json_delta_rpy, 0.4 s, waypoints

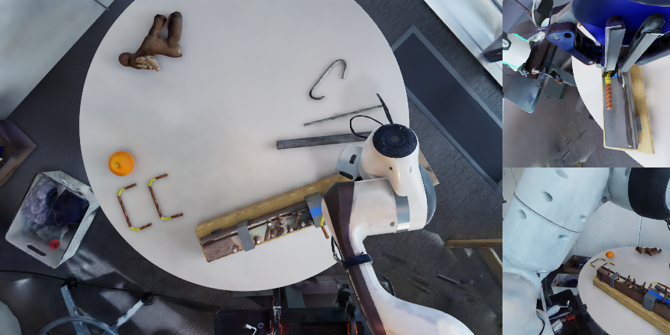R 569 -55 207, -46 -17 -87, 81 32 -49, 8. Camera 757 231 1100, -13 1 -99, 1 -100 -1

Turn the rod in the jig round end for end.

{"arm": {"position": {"x": 1.0, "y": -2.0, "z": -33.6}, "rotation": {"roll": 0.2, "pitch": -0.7, "yaw": 0.3}, "grip": 0.00}}
